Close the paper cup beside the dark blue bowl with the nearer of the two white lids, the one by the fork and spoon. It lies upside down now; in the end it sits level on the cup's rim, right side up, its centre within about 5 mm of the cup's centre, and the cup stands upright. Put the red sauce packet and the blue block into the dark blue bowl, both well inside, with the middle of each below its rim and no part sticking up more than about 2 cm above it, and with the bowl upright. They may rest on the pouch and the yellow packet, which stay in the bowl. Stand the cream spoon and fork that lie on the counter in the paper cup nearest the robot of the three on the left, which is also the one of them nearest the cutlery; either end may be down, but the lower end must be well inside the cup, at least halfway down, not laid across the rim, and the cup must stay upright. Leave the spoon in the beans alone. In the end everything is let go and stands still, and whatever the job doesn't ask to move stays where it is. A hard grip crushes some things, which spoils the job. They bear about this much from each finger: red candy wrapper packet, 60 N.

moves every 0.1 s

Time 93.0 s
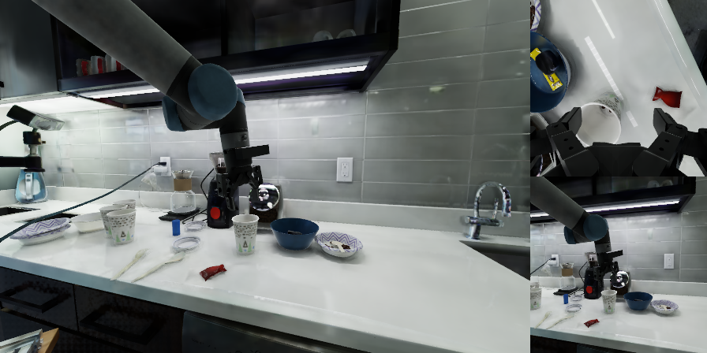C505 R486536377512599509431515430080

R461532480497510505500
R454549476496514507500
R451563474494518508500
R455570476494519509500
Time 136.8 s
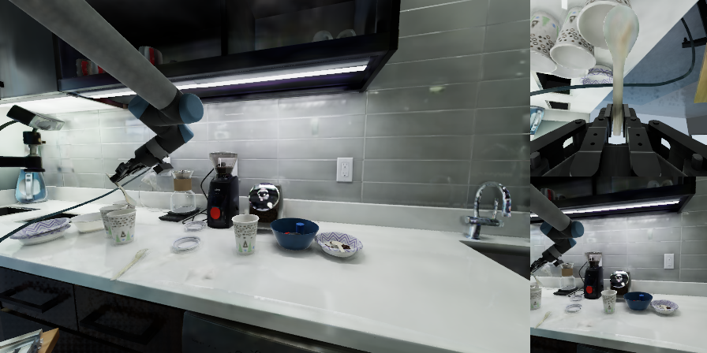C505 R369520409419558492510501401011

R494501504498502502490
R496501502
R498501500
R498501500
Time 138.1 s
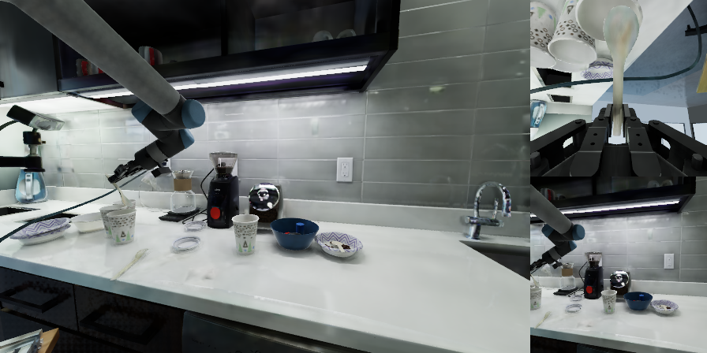C505 R367521410415553492509500400011

R489523509498500523490
R492537509499500518490
R496553507500501511490
R499565505500501506490
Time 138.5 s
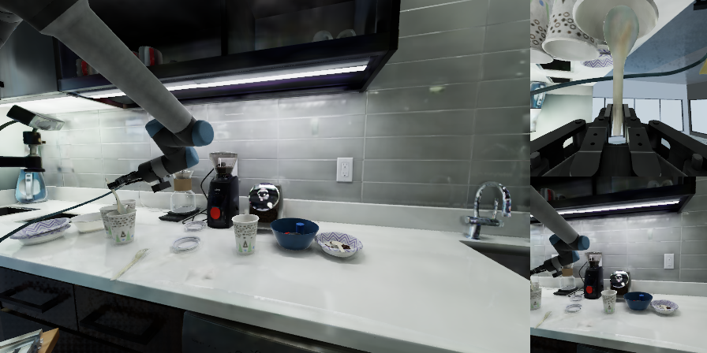C505 R364529412407536491510500400011

R501563502
R502558501
R502548500
R501540500
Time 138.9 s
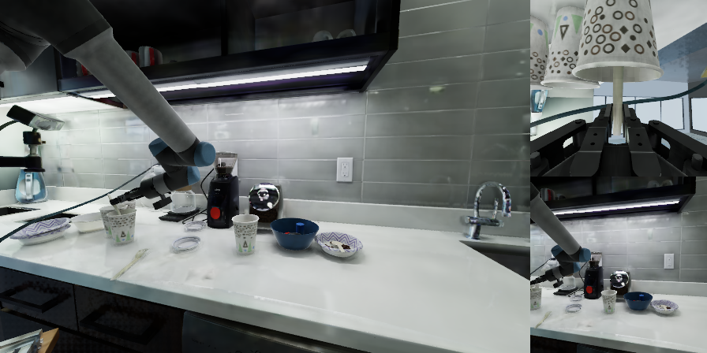C505 R364543413406534491509500400011

R501528499
R501518499
R501510499500500500514
R501506499500500500512
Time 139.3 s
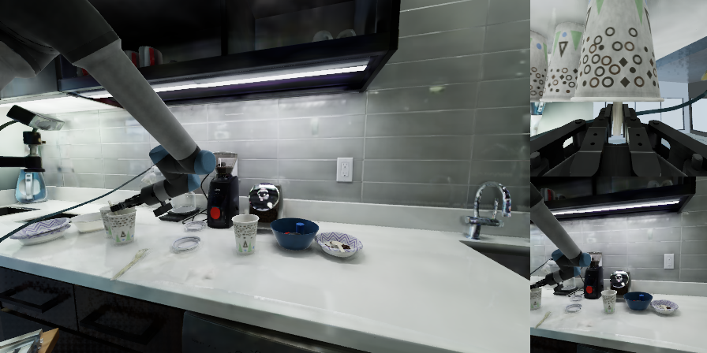C505 R364547412406534491509500400011

R501503500500500500512
R501502499500500500512
hold
hold
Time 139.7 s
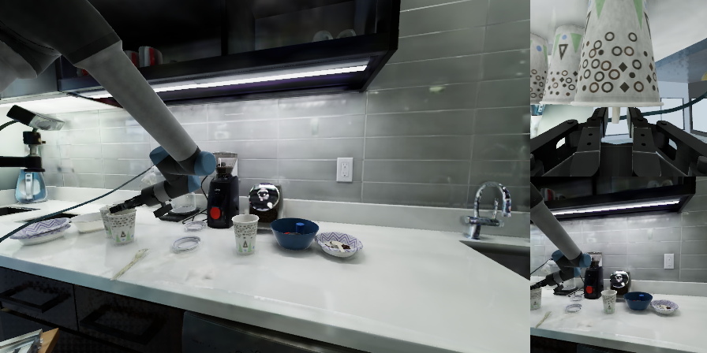C505 R364548412406534491509500400023

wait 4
R509493501
R517487502
R530483500501499499500
R540480498503497498500
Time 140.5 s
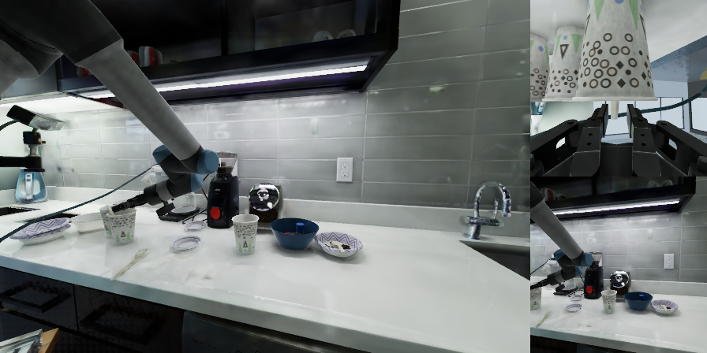C505 R368547412406534491509499400023

R545487489509489492500
R546495482515481487500
R548506470523472481500
R550515462528465476500
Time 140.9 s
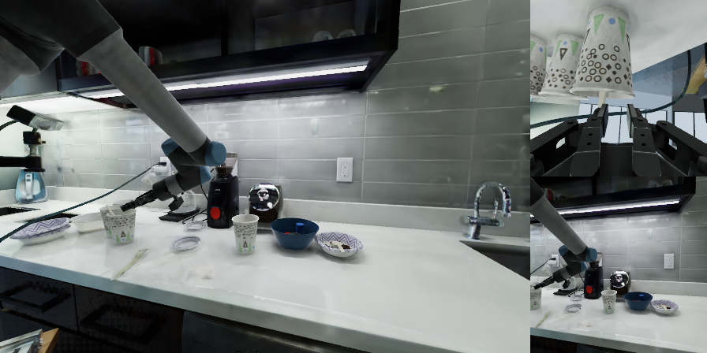C505 R378546408412544483523508403023

R553522455532460473500
R554526452533457471500
R553527449534456470500
R550527448534455470500
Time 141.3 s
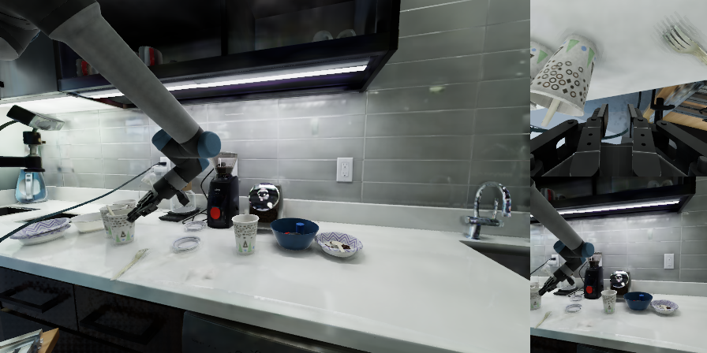C505 R391552396433568471558523422023

R545526447534456470500
R539524446534456470500
R532523443534456470500
R526522439534456470500
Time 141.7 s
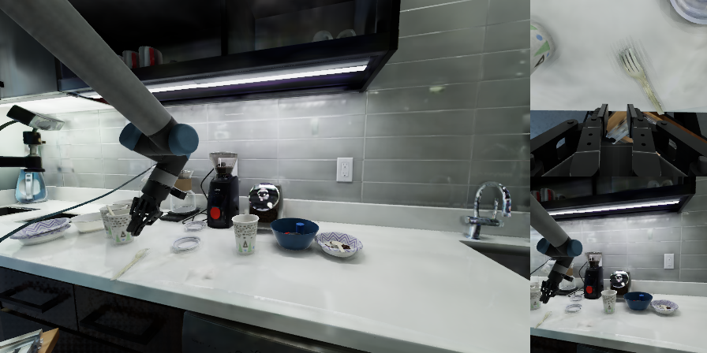C505 R400559383463589474587523455023

R518519439533458471500
R511517439531459472500
R506513448526467477500
R502509458521473481500
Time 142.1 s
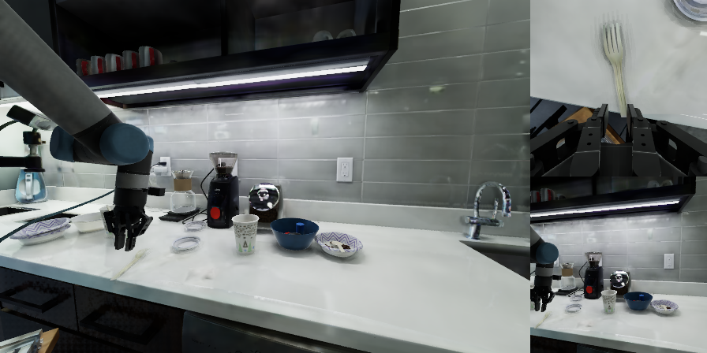C505 R404563368490599491599509491023

R500505472514482487500
R500502483508489492500
R500501491504494496500
R500500496502497498500
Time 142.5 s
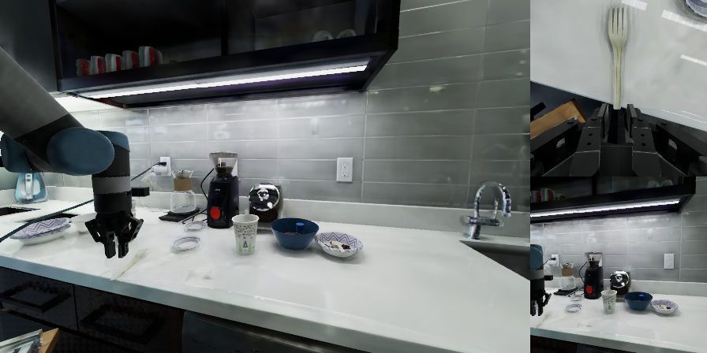C505 R404565363499600499600501503023

hold
hold
hold
hold
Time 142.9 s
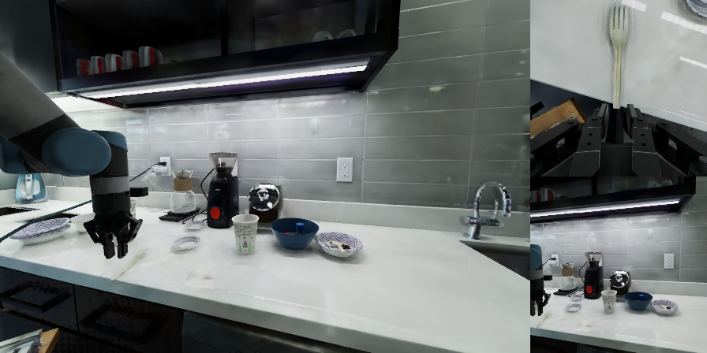C505 R404565363500600500600500504023

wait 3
R499507505
R499515509500499500500
R498524513
R498532515
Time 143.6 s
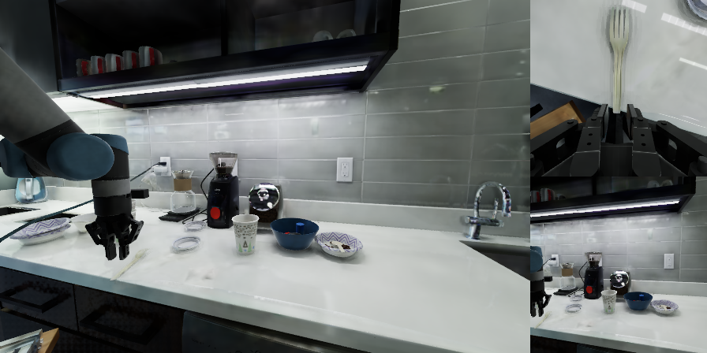C505 R404567364500600500600500505023

R498533512
R499533509
R499526505
R499519502
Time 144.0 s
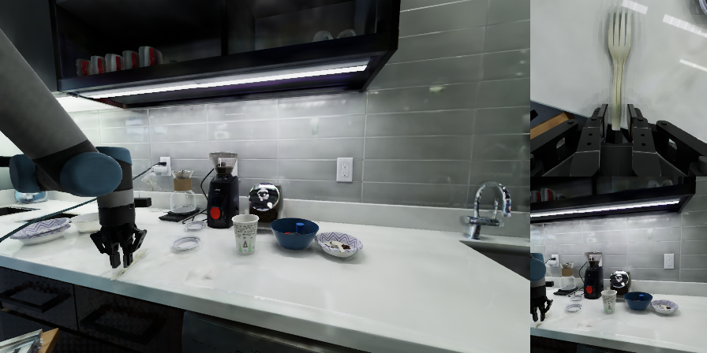C505 R404574367500600500600500505023

R499513500
R499509500
R499506499
R499504499
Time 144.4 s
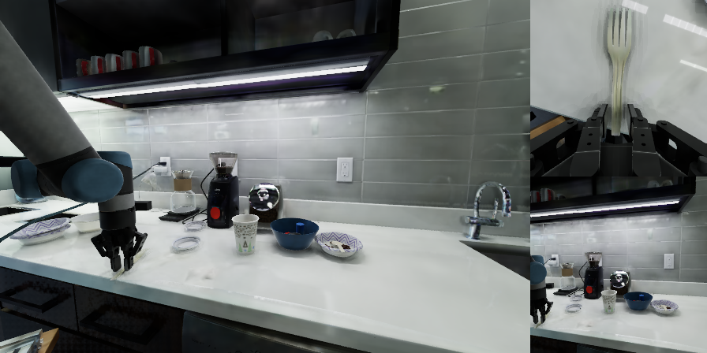C505 R404576367500600500600500505023

R499503499
R499502499
R499502499
hold
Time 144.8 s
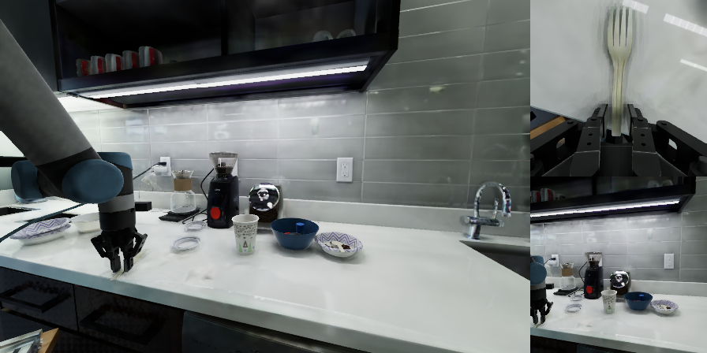C505 R404577367500600500600500505023

hold
hold
hold
hold
R500500500500499500478
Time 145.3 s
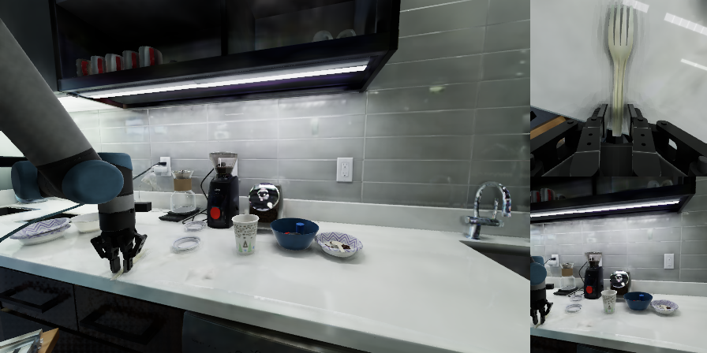C505 R403577367500600500600500505023

R500500500500499500478
R500500500500499500478
hold
R500500500500500500489
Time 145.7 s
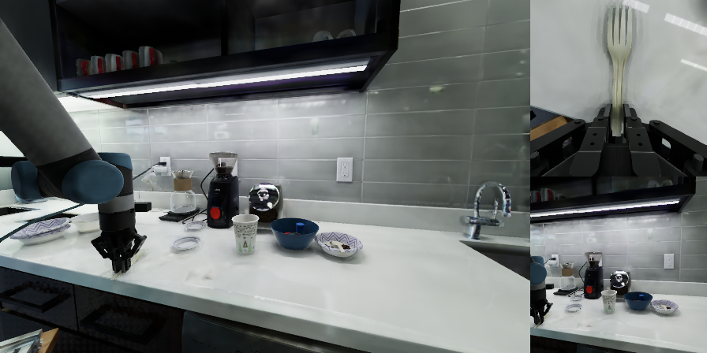C505 R403577367500600500600500506012

R500500500500500500488
R500500500500500500488
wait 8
R500489500498500500490
R500478500497500500490
R502455507491507503490
R504435513487514507490
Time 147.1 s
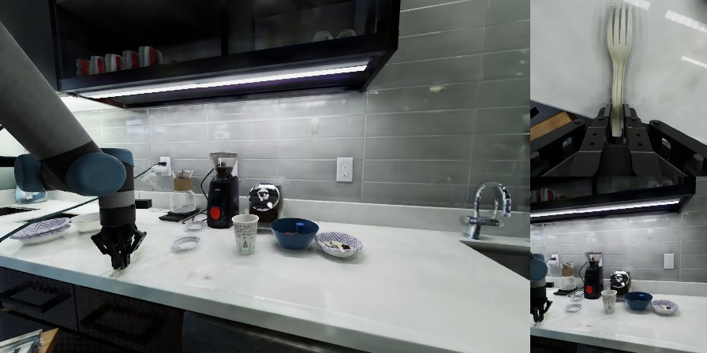C505 R403573367499600496600501505012

R506416524482525512490
R508403531479534516490
R507395538476541519490
R505390542474545521490
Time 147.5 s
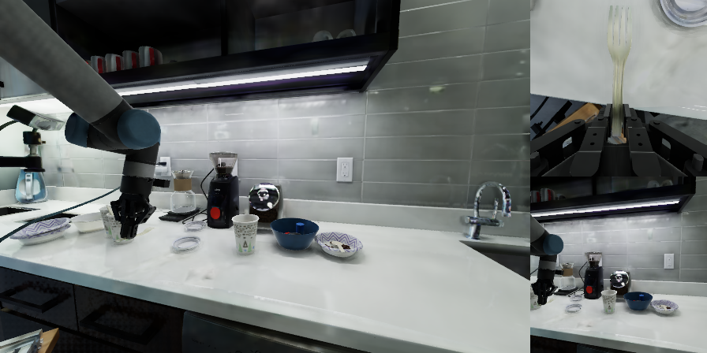C505 R405553374484597482597512479012

R494395547472549523490
R484402552471552525490
R464419557470553526490
R448434562469554526490
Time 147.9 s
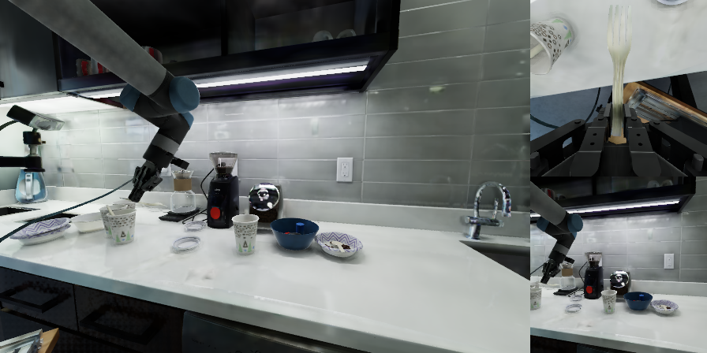C505 R401530386456585473576520439012

R431454564469553525490
R419470565470552525490
R415483563472548523490
R414491560474544522490
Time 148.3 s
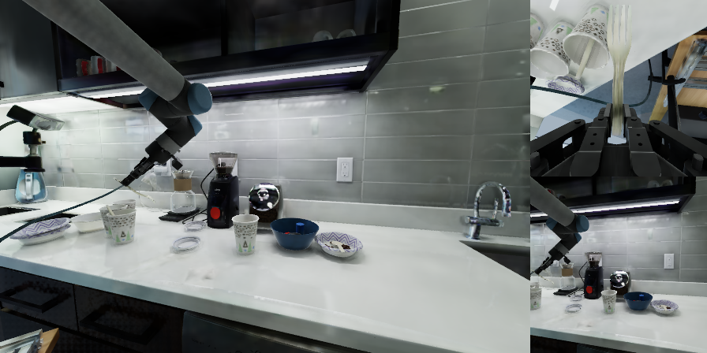C505 R386522399432569478544515411012

R428495549479536518490
R441497540483529514490
R460499526488519510490
R476499516493512506490
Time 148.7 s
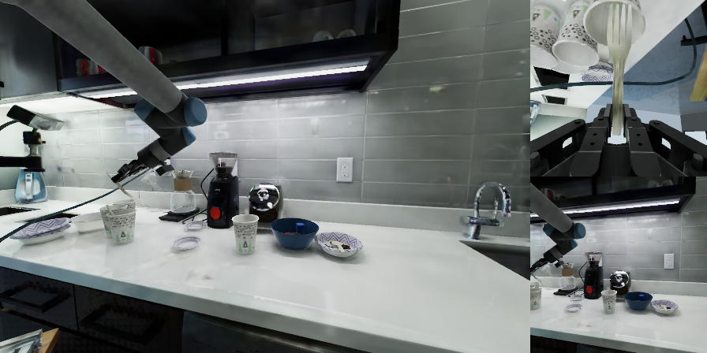C505 R368521411417555490513502401012

R487500509496506503490
R494500504498503502490
R497500502
hold
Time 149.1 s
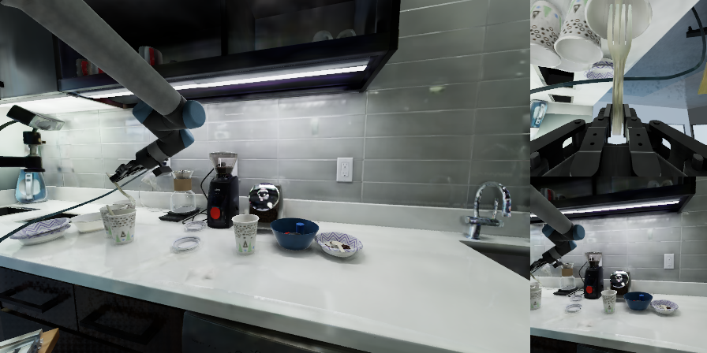C505 R366521412416553492510500400012

hold
hold
hold
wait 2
R500501500500500505490
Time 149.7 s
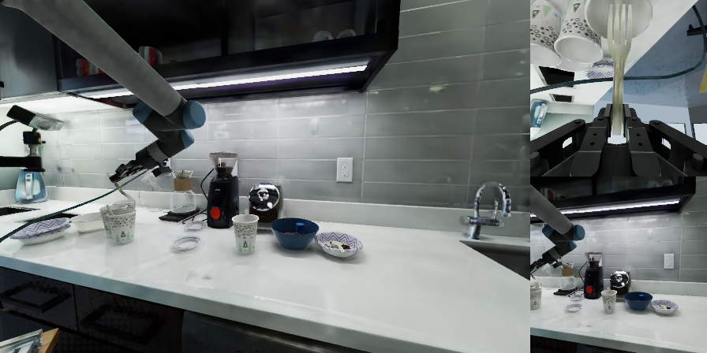C505 R366521412415553492509500400012

R499502500499500510490
R499505500498500518490
R499507501498500525490
R500520501498500523490
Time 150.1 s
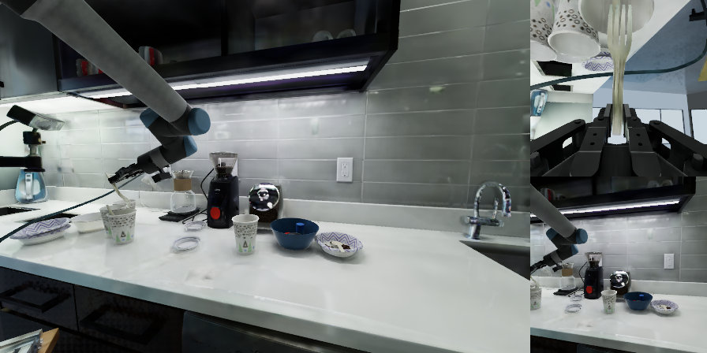C505 R365522412409541491510499400012

R501533502499500518490
R503548502500501511490
R503559502500501506490
R503558502500501503490
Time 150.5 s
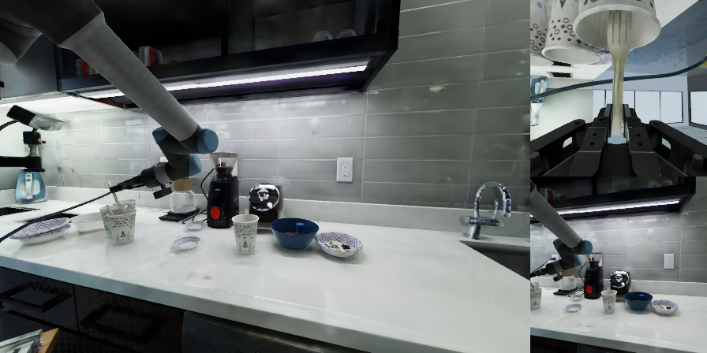C505 R365532412405530491509499400012

R503554501
R503545501
R502538501
R502526501
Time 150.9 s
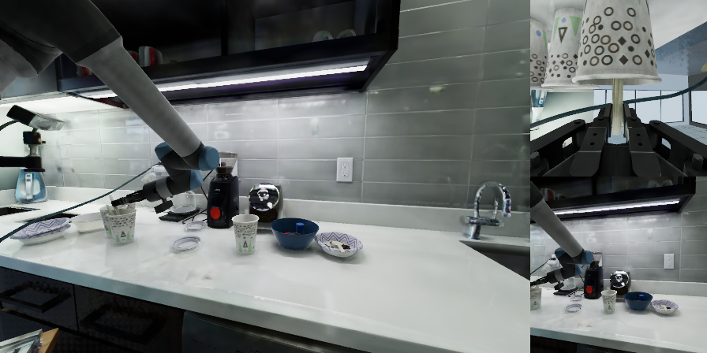C505 R365543412405529491509499400012

R502517500
R502509500501500500514
R502505500501500500510
R502502501501500500510
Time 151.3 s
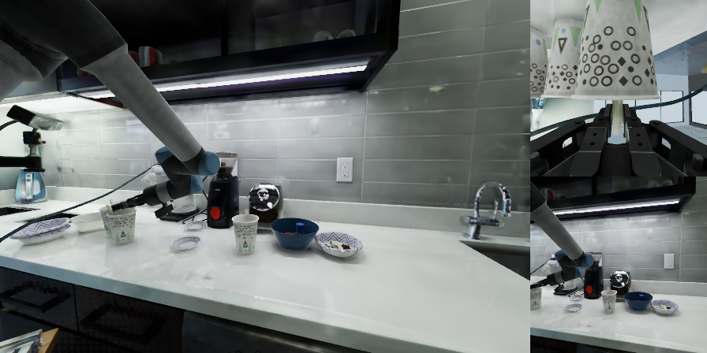C505 R365546412405529491509499400012

R501501501501500500510
hold
hold
hold
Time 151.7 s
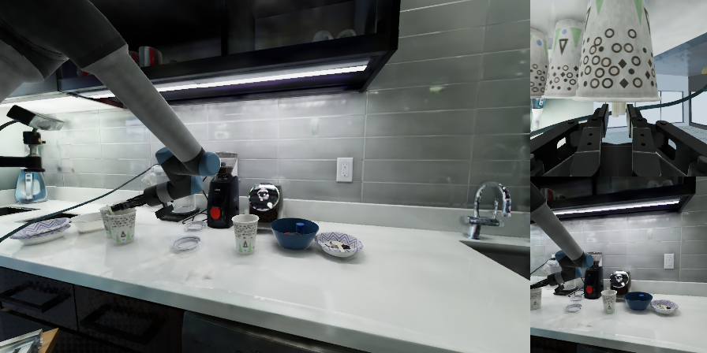C505 R366547413405529491509500400022

hold
R509494501
R518489502
R535485502499502499500
R549482502499505499500
R566491501498517496500
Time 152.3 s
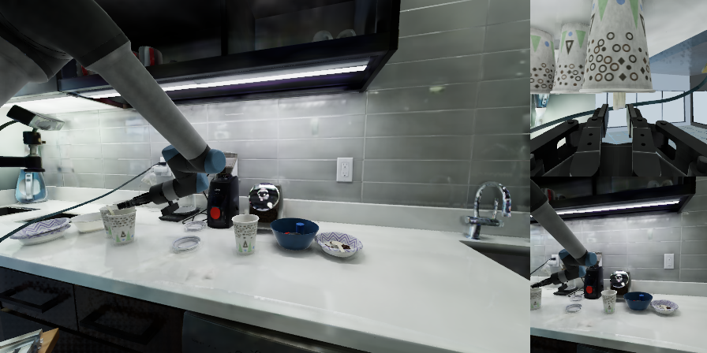C505 R373544413405529493507499400022

R579500499496528493500
R590511497495538491500
R597519495494546489500
R601523494493550489500
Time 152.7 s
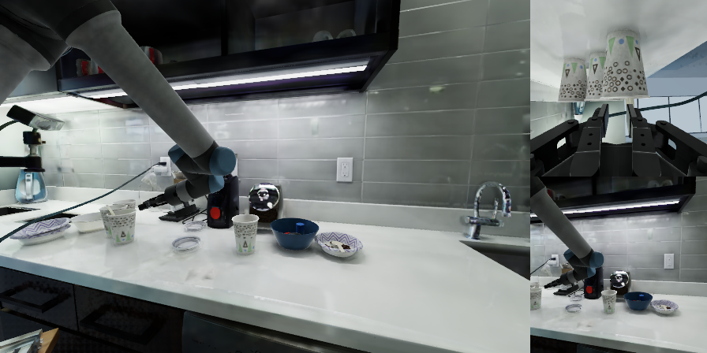C505 R393547413408536518479496402022

R603526493493552488500
R603526492493553488500
R603526491493553488500
R595523490494552489500
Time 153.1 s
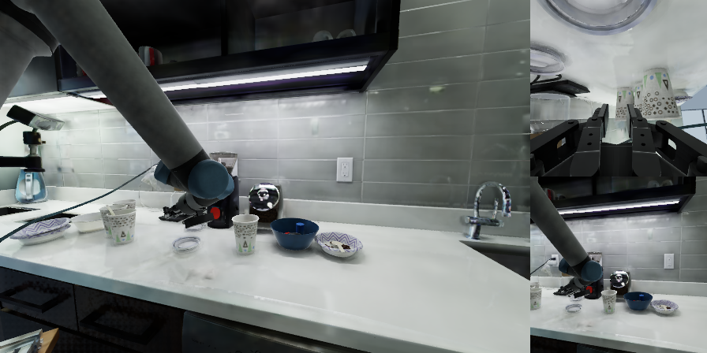C505 R415554412425546548444495417022

R587521490494551489500
R574517488495545491500
R563516486496539492500
R548513481496532494500
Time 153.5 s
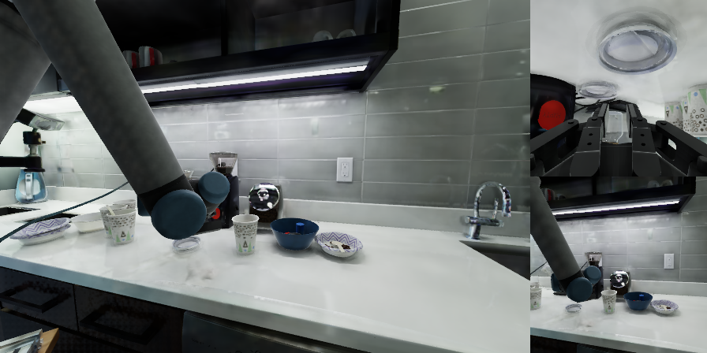C505 R436559409455554571415498447022

R535510477497526495500
R521506481498517497500
R512504486499511498500
R506502492499506499500
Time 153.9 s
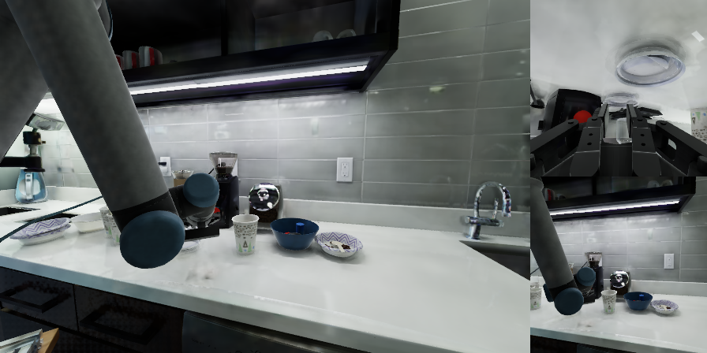C505 R443561405469557576407500462022

R503502495
R501501498
hold
hold
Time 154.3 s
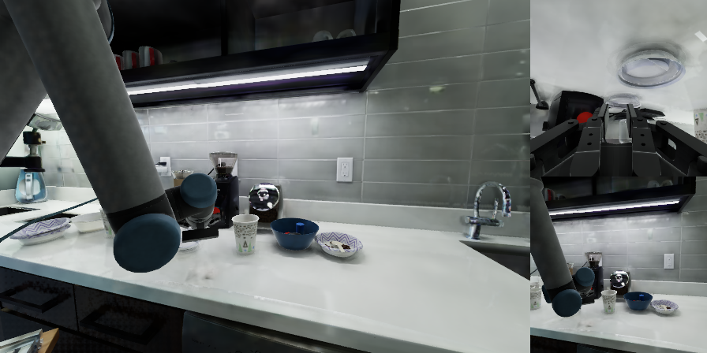C505 R443561404471557576407500464022

hold
hold
R498507505
R496514511
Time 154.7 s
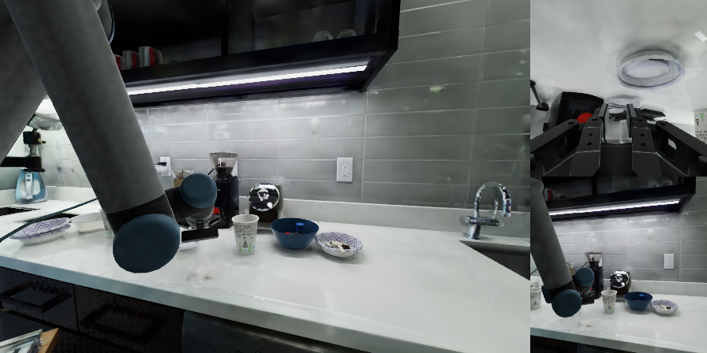C505 R443562404471558576407500464022

R494523515
R493530518
R494531515
R496531511
